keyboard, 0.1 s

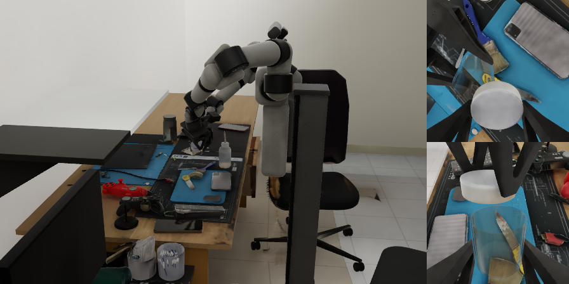R -63 700 1839, -12 51 -85, -99 0 14, 45. L -63 657 1783, 9 90 42, 56 30 -77, 48. Camera 824, 0 34 94, 100 0 0

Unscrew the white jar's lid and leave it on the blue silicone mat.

R> x20 L> f18 s20 k4 e2 j1 x11
